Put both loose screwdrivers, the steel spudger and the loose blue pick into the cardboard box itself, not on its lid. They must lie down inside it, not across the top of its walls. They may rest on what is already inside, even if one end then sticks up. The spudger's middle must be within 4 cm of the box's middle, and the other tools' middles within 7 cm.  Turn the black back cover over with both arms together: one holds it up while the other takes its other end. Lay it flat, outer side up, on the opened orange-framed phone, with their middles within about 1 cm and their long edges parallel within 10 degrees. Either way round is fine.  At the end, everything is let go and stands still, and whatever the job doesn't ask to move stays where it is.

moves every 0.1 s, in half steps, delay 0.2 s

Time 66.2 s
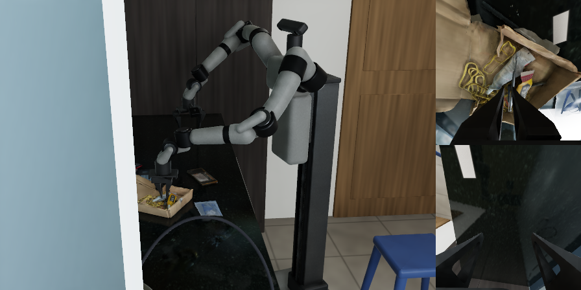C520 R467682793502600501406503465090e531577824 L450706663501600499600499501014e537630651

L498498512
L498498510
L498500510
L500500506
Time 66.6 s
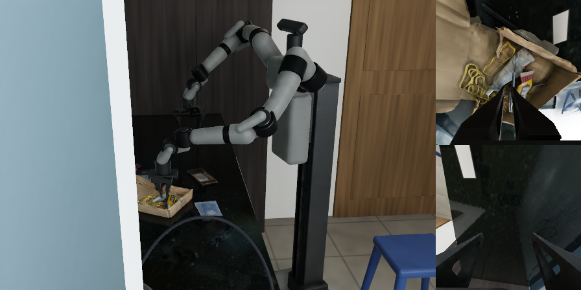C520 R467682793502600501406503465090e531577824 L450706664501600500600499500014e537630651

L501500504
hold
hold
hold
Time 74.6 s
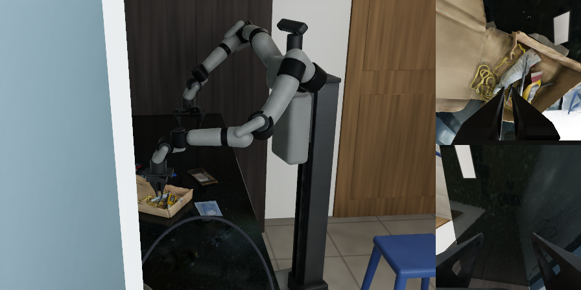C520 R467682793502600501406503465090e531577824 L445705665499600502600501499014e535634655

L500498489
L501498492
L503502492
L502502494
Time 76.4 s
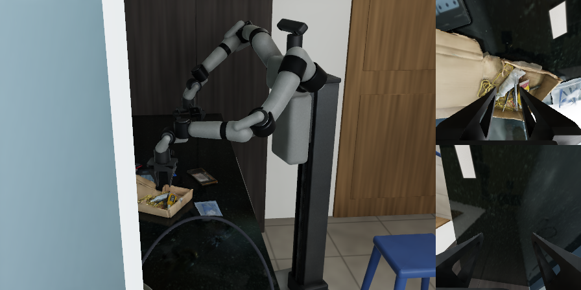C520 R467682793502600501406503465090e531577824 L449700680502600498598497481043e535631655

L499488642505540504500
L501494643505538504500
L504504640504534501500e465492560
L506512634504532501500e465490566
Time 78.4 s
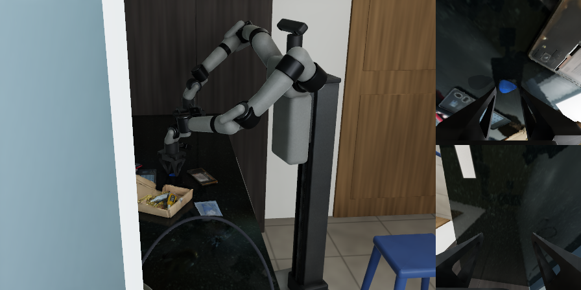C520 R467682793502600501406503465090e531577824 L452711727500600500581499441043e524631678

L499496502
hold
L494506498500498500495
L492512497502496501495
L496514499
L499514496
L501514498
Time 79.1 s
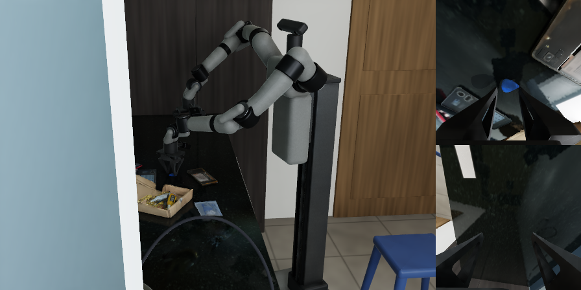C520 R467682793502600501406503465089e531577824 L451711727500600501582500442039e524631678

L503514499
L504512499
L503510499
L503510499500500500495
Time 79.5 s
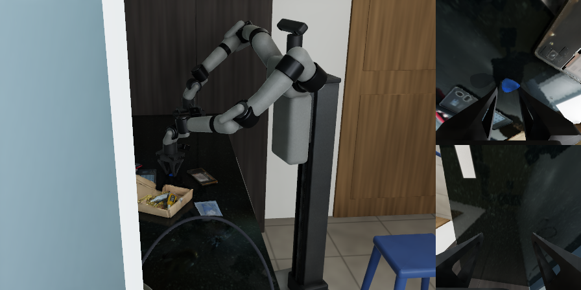C520 R467682793502600501406503465089e531577824 L450711727500600500582500442039e523631679

L504510499500500500495
L505510498498500499495
L505510498498498499495
L503508497501498498495
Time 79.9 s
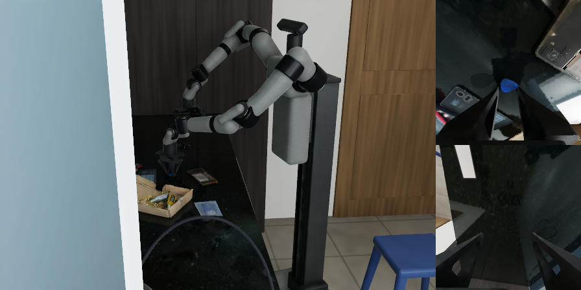C520 R467682793502600501406503465089e531577824 L450711727499600500581501442033e523631679

L505508498501498498495
L505508498499500497495
L505506498500500500495
L504508495498498499495
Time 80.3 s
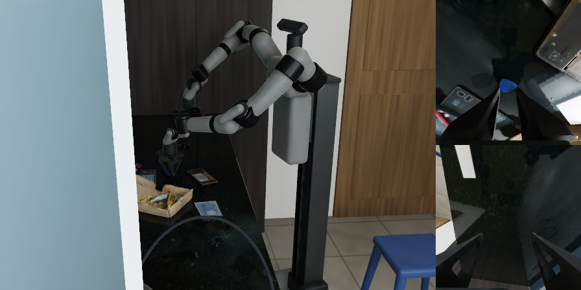C520 R467682793502600501406503465089e531577824 L450711727499600501582501442029e523631679

L505492498
L505478498
L504464495
L498454495
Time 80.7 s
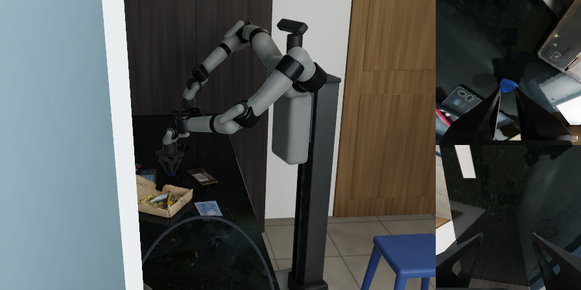C520 R467682793502600501406503465089e531577824 L451711727500600501582501443025e524631679

L492462497
L491476497
L495488496
L495488496
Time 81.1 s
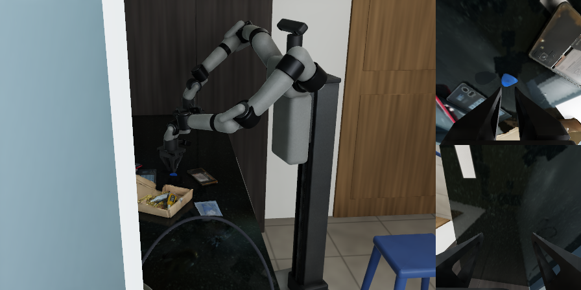C520 R467682793502600501406503465089e531577824 L451707727500600501582501443024e524631676

L496488499
L496488499
L496490501
L497494501
L499496502
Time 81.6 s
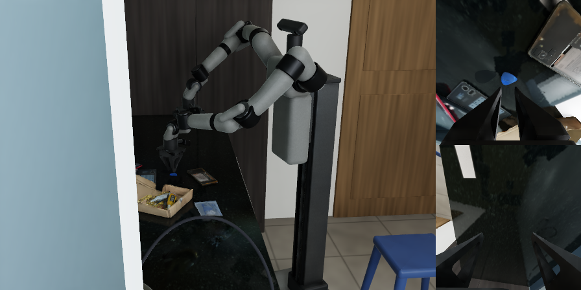C520 R467682793502600501406503465089e531577824 L451706727500600501582500443024e524630676

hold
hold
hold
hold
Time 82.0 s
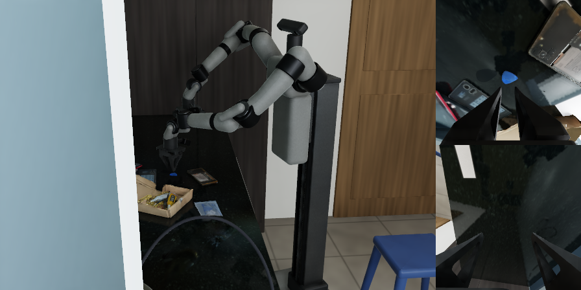C520 R467682793502600501406503465089e531577824 L451706727500600500582500443024e524630676

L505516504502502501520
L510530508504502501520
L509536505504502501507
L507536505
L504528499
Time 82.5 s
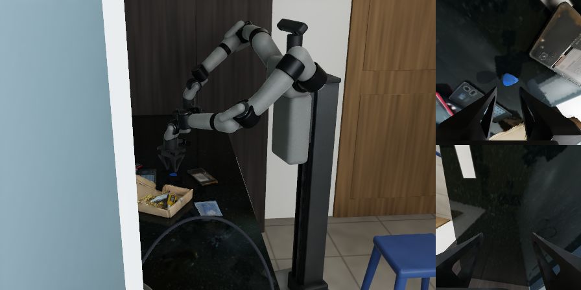C520 R467682793502600501406503465089e531577824 L451708728499600502582502442042e524631676

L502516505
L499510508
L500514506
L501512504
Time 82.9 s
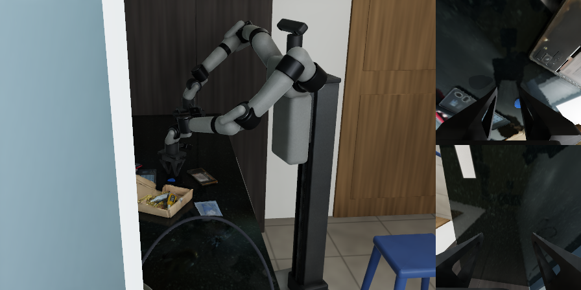C520 R467682793502600501406503465089e531577824 L452711727499600501582501442039e525632677

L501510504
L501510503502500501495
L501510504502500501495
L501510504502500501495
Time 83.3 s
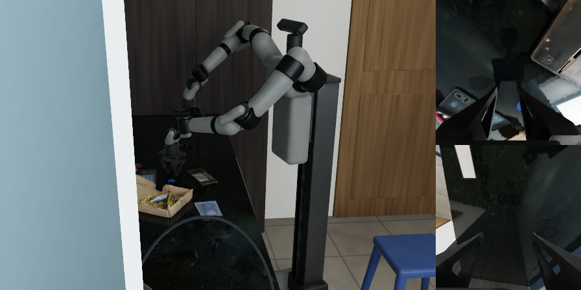C520 R467682793502600501406503465089e531577824 L452711727499600501582501442039e524632677

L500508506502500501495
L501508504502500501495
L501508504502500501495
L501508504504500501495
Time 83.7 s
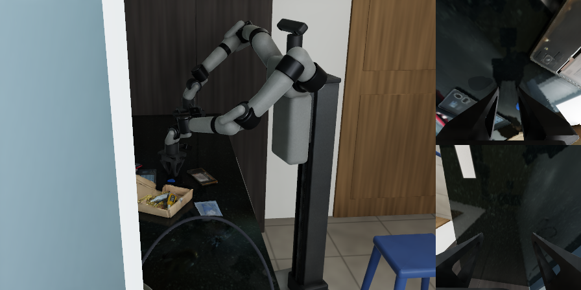C520 R467682793502600501406503465089e531577824 L452711727500600500582500442032e524632677

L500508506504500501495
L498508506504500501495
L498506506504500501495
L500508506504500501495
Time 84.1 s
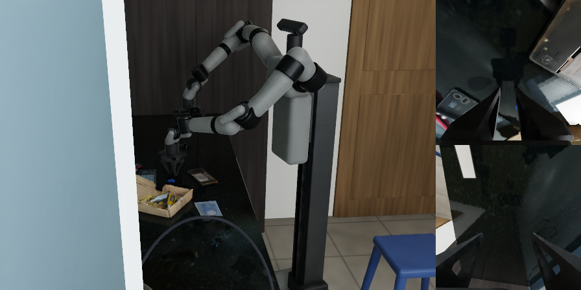C520 R467682793502600501406503465089e531577824 L452711727500600500582500442028e524632677

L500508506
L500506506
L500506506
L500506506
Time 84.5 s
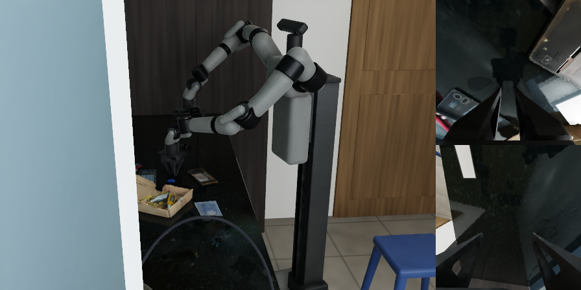C520 R467682793502600501406503465089e531577824 L452711727500600500582500442025e525632677

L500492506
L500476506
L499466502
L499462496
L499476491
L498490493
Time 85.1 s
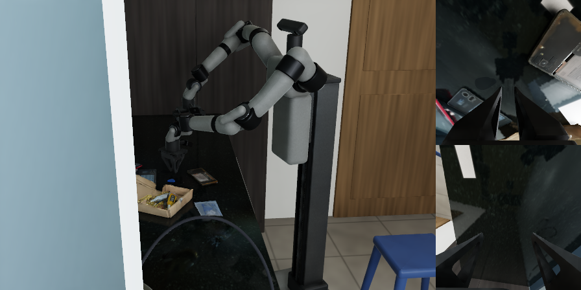C520 R467682793502600501406503465089e531577824 L453707729499600504581503442023e525632675

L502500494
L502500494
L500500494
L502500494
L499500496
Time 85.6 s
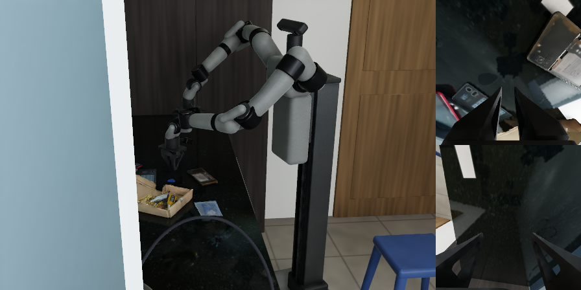C520 R467682793502600501406503465089e531577824 L452705729499600503581503442023e525631675

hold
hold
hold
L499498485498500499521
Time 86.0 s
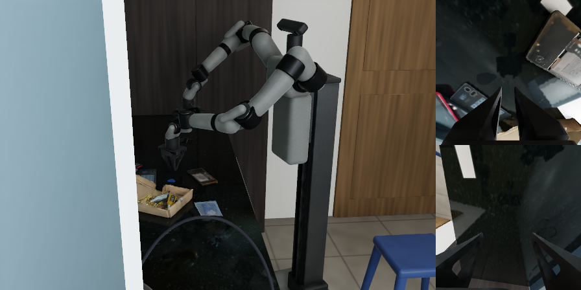C520 R467682793502600501406503465089e531577824 L453705728499600503582502442023e525631674

L498496470498500499521
L497496444497500501513
L497494427
L492498433
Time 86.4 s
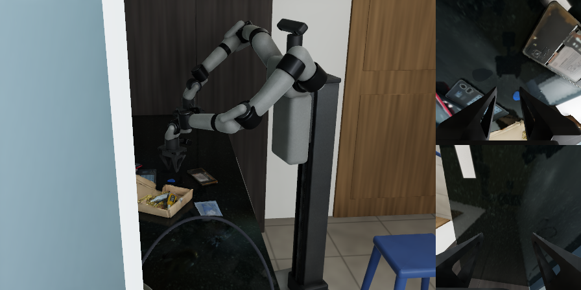C520 R467682793502600501406503465089e531577824 L453705723500600501582501442043e526630671

L493506450498498499500
L497514480
L497516497
L497516503
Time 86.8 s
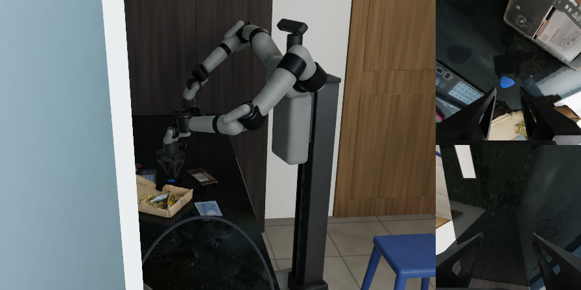C520 R467682793502600501406503465089e531577824 L453706712502600499582498443043e527629667

L495514509e495498509
L495510509e495496507
L500506506
L497498509
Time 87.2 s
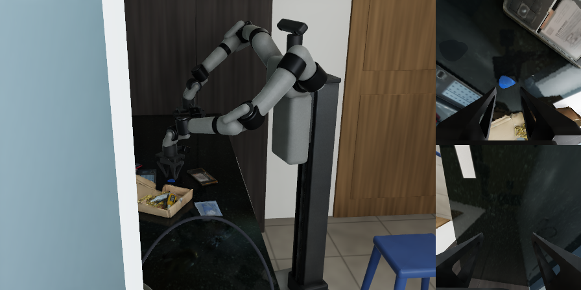C520 R467682793502600501406503465089e531577824 L452709711501600499583498444043e527629667

L497498509
L497498509
L497498509
L497500508
hold
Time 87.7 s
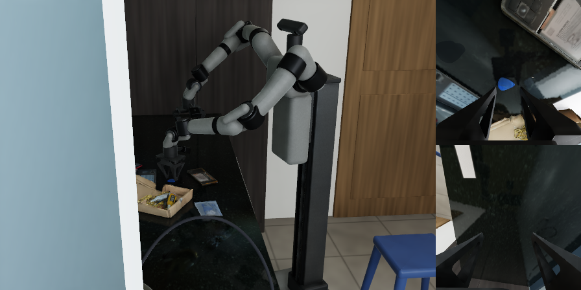C520 R467682793502600501406503465089e531577824 L452709712501600500582499443043e527629668

hold
hold
hold
L500508500501504503495
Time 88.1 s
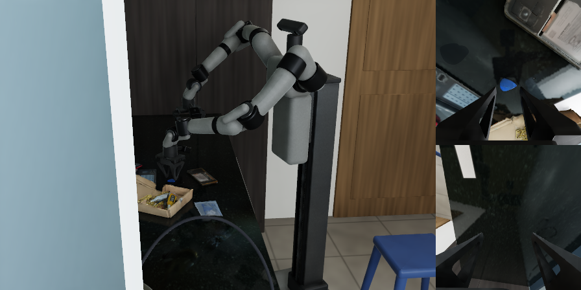C520 R467682793502600501406503465089e531577824 L452709712501600500582499443043e527629668

L500514500501506503495
L501516496
L501514496
L501508503
L502508505
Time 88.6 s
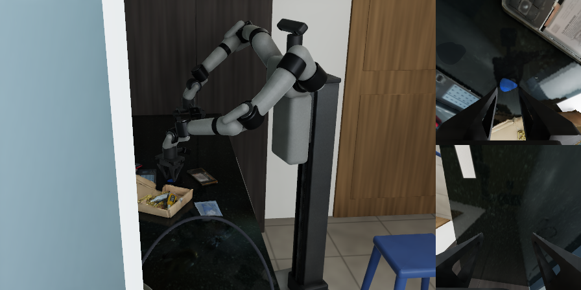C520 R467682793502600501406503465089e531577824 L451710711499600500581501441039e526629668

L504508501
L504508501
L502506501500500500495
L502506501500500500495
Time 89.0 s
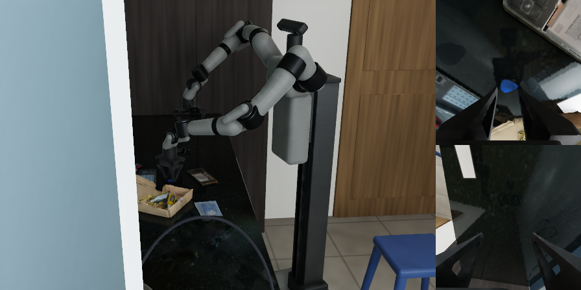C520 R467682793502600501406503465089e531577824 L451711712499600500581501441039e526629669

L504506501500500500495
L504506501500500500495
L502504501500500500495
L502502501500500500495
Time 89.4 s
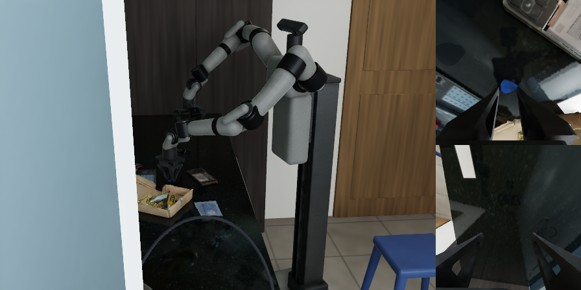C520 R467682793502600501406503465089e531577824 L451711712499600500581501441031e526629669

L502502501500500500495
hold
hold
hold
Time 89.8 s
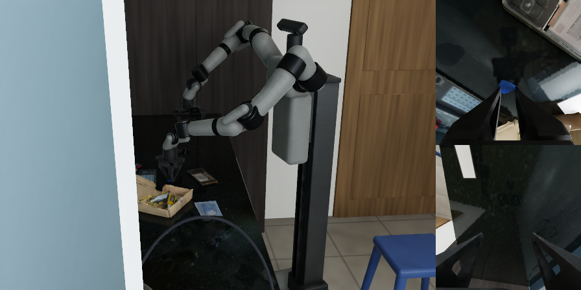C520 R467682793502600501406503465089e531577824 L451711712499600500581501441025e527629669

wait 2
L502486501
L502472501
L499460497
L497454490
L493466489
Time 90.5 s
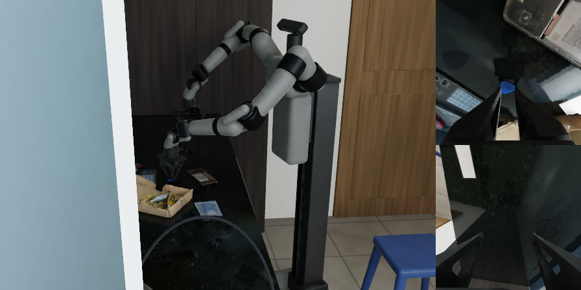C520 R467682793502600501406503465089e531577824 L453709714499600502580502440024e527629667

L493480491
L496490492
L496490492
L496490492
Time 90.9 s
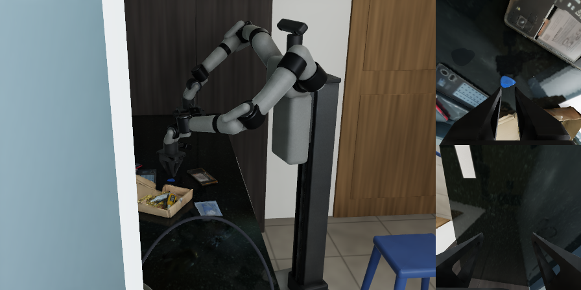C520 R467682793502600501406503465089e531577824 L452706714498600502580502440024e527628666

L496492492
L496492494
L497494497
L499496497
hold
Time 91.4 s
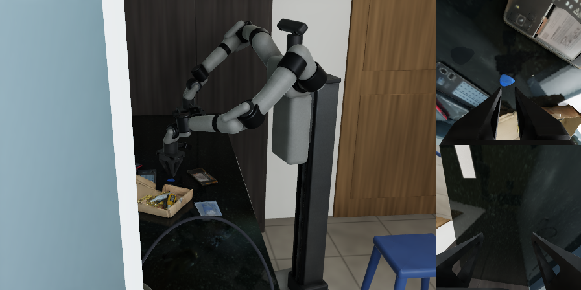C520 R467682793502600501406503465089e531577824 L452705713499600501580501440024e527627666

hold
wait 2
L497510501500500500518
L497520503501502498518
L498526506501502498511
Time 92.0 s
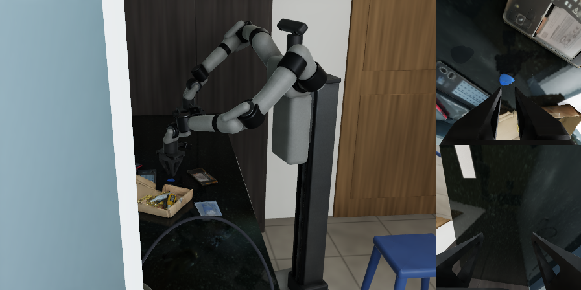C520 R467682793502600501406503465089e531577824 L452705713499600501580501440031e527627666

L497524509
L500524513
L499522508
L500516506
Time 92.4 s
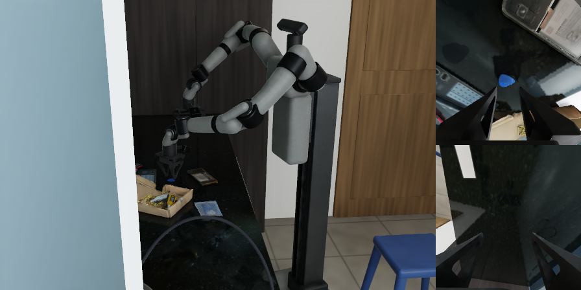C520 R467682793502600501406503465089e531577824 L451709712500600499580499440041e526628668

L499512508
L499512508
L498512506
L498510506
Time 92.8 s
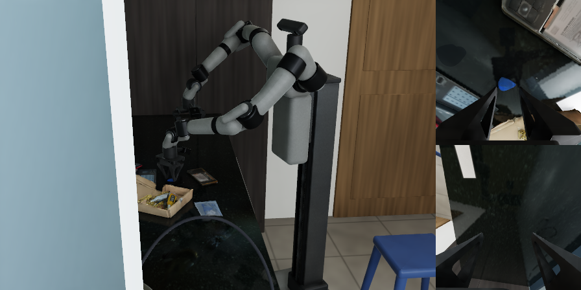C520 R467682793502600501406503465089e531577824 L451710712500600499580500440041e526629669

L500508506
L499506508
L499506508
L500504506
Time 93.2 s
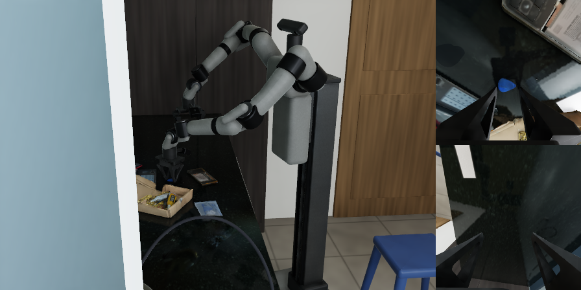C520 R467682793502600501406503465089e531577824 L451711712500600499580499440041e526629670

L501504504
hold
hold
hold
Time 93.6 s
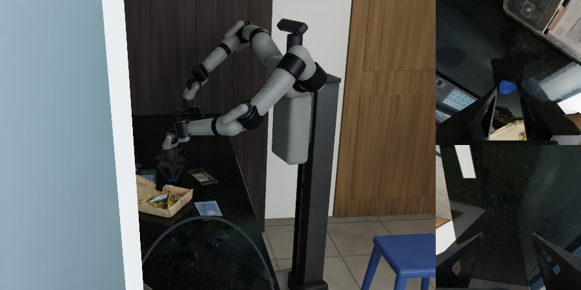C520 R467682793502600501406503465089e531577824 L451711713500600500580500440041e526629670

L499494502
L501488503
L503488503500500500495
L504492506500502500495
L503500499
L502504494
L502504494
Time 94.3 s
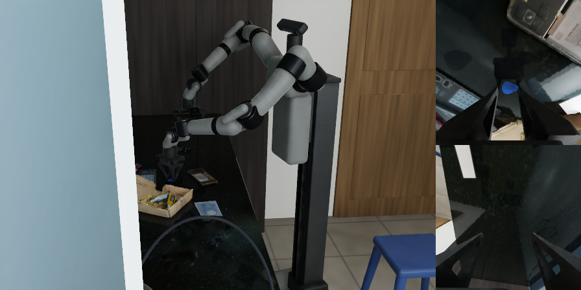C520 R467682793502600501406503465089e531577824 L451710715499600501579502439037e526629670

L503506497
L503506497
L501502496
hold
hold
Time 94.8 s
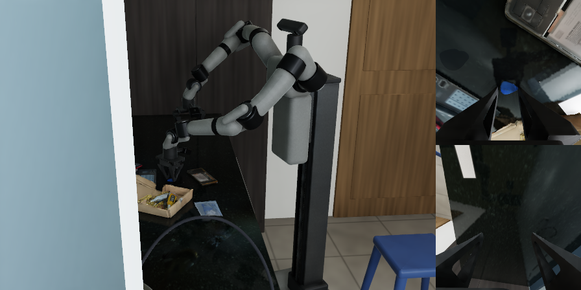C520 R467682793502600501406503465089e531577824 L451711714499600501580501440037e526630670

hold
L500500500498500499491
L500500500498500499491
hold
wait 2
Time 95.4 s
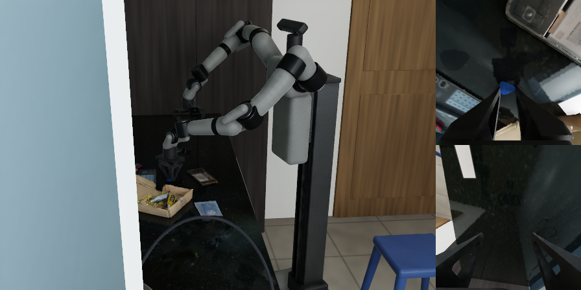C520 R467682793502600501406503465089e531577824 L451711714499600501580501440028e526629670

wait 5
L500492500
L501484498
L501486503500500500512
L499488504500500500512
L499496502500498500508
L499502502
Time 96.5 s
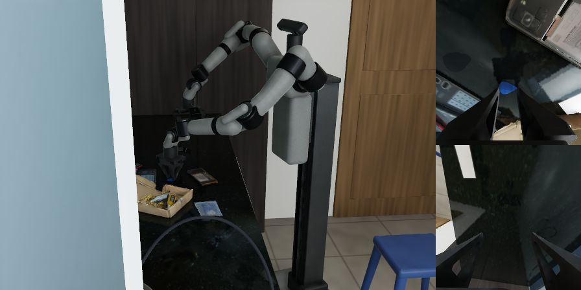C520 R467682793502600501406503465089e531577824 L452710715500600500579500439038e526629670

L500506500
L499506504
L500506500
L499506502
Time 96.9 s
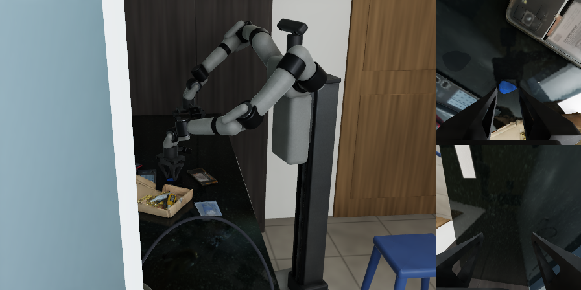C520 R467682793502600501406503465089e531577824 L451711714500600500580500440039e526629670

L499506502
L499508504
L499504504
L501504504
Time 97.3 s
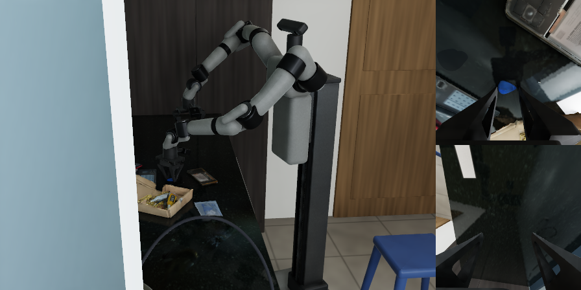C520 R467682793502600501406503465089e531577824 L451711714500600499580500440039e526629671

L501504504
L501504504
L501504504
L501504504
L501504504
L501504504
L501504504
L501504504
L501504504
L501504504
L499504504
L499504504502500501495
L501504504502500501495
L501504503503500499495
L501504503503500499495
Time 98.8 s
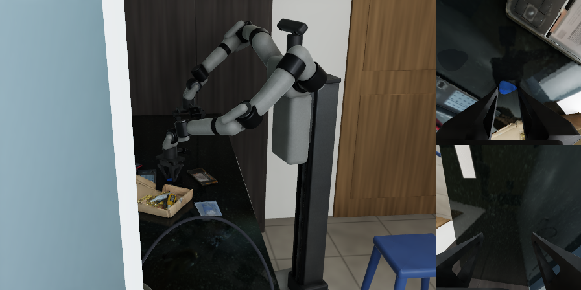C520 R467682793502600501406503465089e531577824 L451712714500600499580500440035e525629671

L501504503502500501495
L502504501502500501495
L501504503502500501495
L502502505502500501495
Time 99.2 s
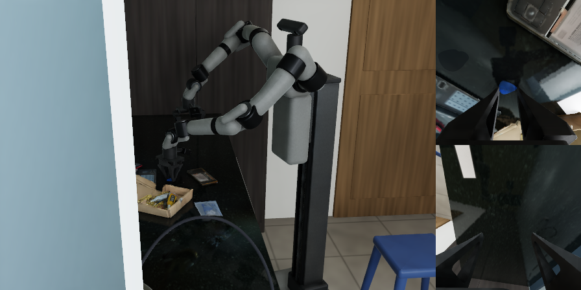C520 R467682793502600501406503465089e531577824 L451712714500600499580500439031e525629671

L501502504502500501509
L501502504
L501502503
L501502503
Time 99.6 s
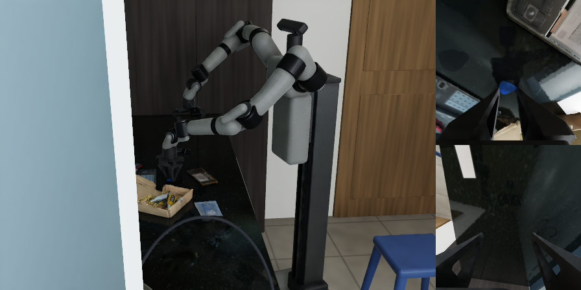C520 R467682793502600501406503465089e531577824 L451712714500600499580500439031e526629671

L501504503
L502504501
L501504503
L501504503
L501504503
L501502503
L501502503
L501504503
L501504503
L501504503
L501502503
L501488503
L501474503
L502460501
L499452496
L495466490
